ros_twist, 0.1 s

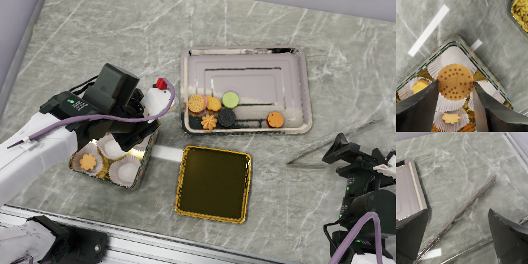R 340 -322 118, 97 -18 -18, -20 -98 -9, 83. L 283 183 90, 25 -29 -92, -74 -68 2, 46. Camera 146 4 767, 23 5 -97, 20 -98 -1

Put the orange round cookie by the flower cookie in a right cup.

right_twist: {linear: {x: 0.000, y: 0.000, z: 0.000}, angular: {x: 0.00, y: 0.00, z: 0.00}}
right_gripper: {position: 0.083}
left_twist: {linear: {x: -0.009, y: 0.014, z: -0.026}, angular: {x: -0.01, y: -0.02, z: -0.03}}
left_gripper: {position: 0.033}
